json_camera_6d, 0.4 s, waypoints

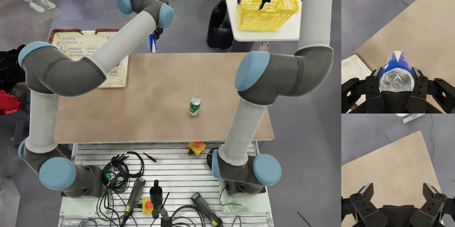R 350 -481 924, -1 44 90, 92 35 -16, 85. L -92 -401 1052, -1 44 90, 81 54 -25, 50. Camera 1045, 1 -43 -90
{"right": {"position": [0.350, -0.481, 0.924], "rotation": [0.383, -0.829, 0.409, 0.924, 0.349, -0.157], "gripper": 0.085}, "left": {"position": [-0.092, -0.401, 1.052], "rotation": [0.593, -0.720, 0.360, 0.805, 0.536, -0.253], "gripper": 0.050}}

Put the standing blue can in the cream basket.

{"right": {"position": [0.350, -0.481, 0.924], "rotation": [0.382, -0.828, 0.410, 0.924, 0.349, -0.157], "gripper": 0.085}, "left": {"position": [-0.248, -0.419, 0.924], "rotation": [0.173, -0.888, 0.426, 0.985, 0.158, -0.071], "gripper": 0.009}}
